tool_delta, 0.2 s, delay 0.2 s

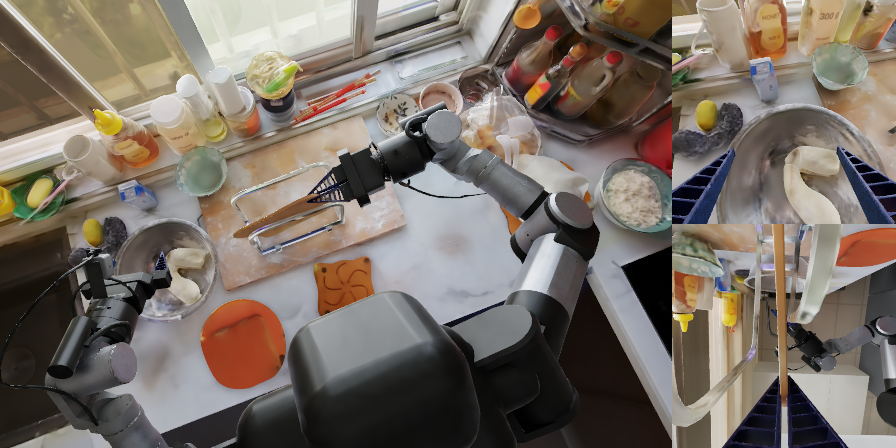R -50 821 258, -90 26 -35, 38 8 -92, 7. L -424 901 147, -10 60 79, 99 -2 15, 103. Camera 1065, 0 97 24, 100 0 0

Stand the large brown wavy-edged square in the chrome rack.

R528501491501505502493
